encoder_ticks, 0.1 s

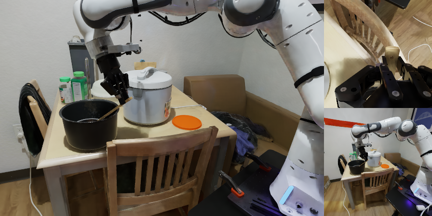R joints 14 40 23 -68 -10 79 9, 527 301 234, -42 -19 -89, -44 90 1, 24. Camera -63 650 506, 68 -62 -40, -65 -75 5
2204,2504,2313,1274,1934,2945,2149,24

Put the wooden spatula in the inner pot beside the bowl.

2222,2557,2303,1332,1917,2963,2160,0
